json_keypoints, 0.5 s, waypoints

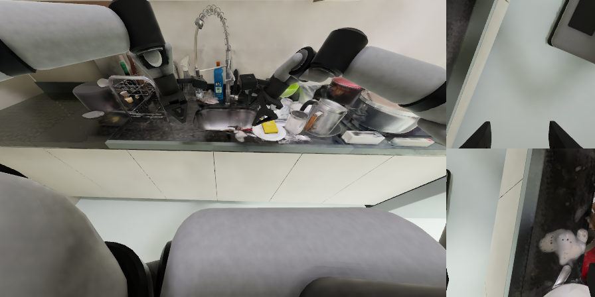R 459 -46 225, 13 45 -88, 97 14 22, 89. L 441 199 225, 6 -12 -99, -92 -38 0, 36. Base. Camera 64 58 461, 69 0 -72, -1 -100 0
{"right": {"points": [442.6, -100.5, 330.8, 405.9, -53.4, 213.2, 511.6, -38.6, 237.0]}, "left": {"points": [434.0, 213.7, 344.2, 414.7, 188.2, 225.2, 466.7, 209.7, 225.4]}, "base": [0.0, 0.0, 0.000]}

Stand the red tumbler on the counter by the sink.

{"right": {"points": [443.4, -100.4, 330.6, 406.0, -53.6, 213.1, 511.7, -38.4, 236.4]}, "left": {"points": [434.5, 214.1, 343.2, 414.8, 188.2, 224.3, 466.6, 210.0, 224.3]}, "base": [24.5, -3.3, 0.000]}
